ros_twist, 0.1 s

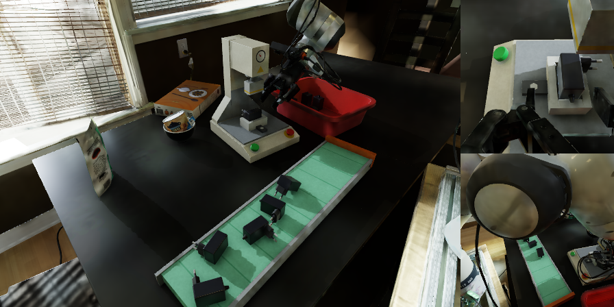R 613 -244 129, 27 70 -67, 94 -35 1, 62. Camera 191 502 535, 51 -63 -59, -80 -60 -4

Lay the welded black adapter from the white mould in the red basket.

twist: {linear: {x: 0.027, y: 0.060, z: -0.057}, angular: {x: 0.00, y: 0.00, z: 0.00}}
gripper: {position: 0.062}
